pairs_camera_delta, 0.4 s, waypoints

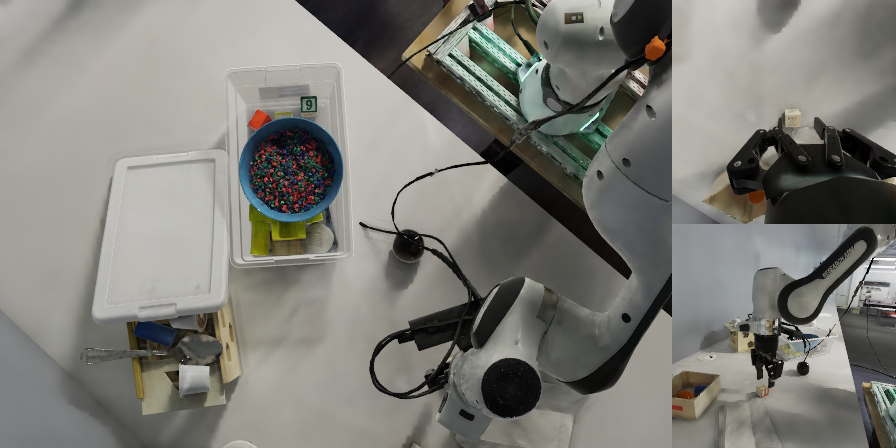R 206 233 1129, 1 13 99, 95 -31 3, 58. Camera 1204, 0 -13 -99

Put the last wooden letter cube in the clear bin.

position x=-5 y=+10 z=+30 rotation rx=-0.1 ry=-0.8 rz=-0.2 grip=-1
